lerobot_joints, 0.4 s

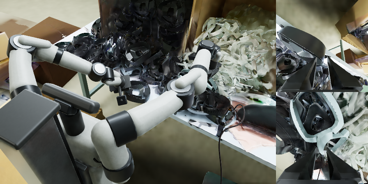R joints -89 27 -70 -42 8 27 -86, 575 -277 113, 3 4 -100, 94 -35 1, 30. L joints -106 48 -102 -122 -14 19 -51, 400 77 42, 46 5 -89, -52 83 -22, 30. Camera -304 -370 843, 63 33 -70, 46 -89 0
{"right_j1.pos": -89.1, "right_j2.pos": 27.1, "right_j3.pos": -69.5, "right_j4.pos": -42.4, "right_j5.pos": 8.3, "right_j6.pos": 26.7, "right_j7.pos": -86.3, "right_grip.pos": 33, "left_j1.pos": -106.3, "left_j2.pos": 47.9, "left_j3.pos": -102.2, "left_j4.pos": -122.3, "left_j5.pos": -14.4, "left_j6.pos": 18.8, "left_j7.pos": -50.8, "left_grip.pos": 34}

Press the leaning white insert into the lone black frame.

{"right_j1.pos": -89.0, "right_j2.pos": 26.9, "right_j3.pos": -69.6, "right_j4.pos": -42.8, "right_j5.pos": 8.9, "right_j6.pos": 26.5, "right_j7.pos": -86.2, "right_grip.pos": 0, "left_j1.pos": -106.1, "left_j2.pos": 47.9, "left_j3.pos": -102.3, "left_j4.pos": -122.3, "left_j5.pos": -14.3, "left_j6.pos": 19.4, "left_j7.pos": -50.9, "left_grip.pos": 0}
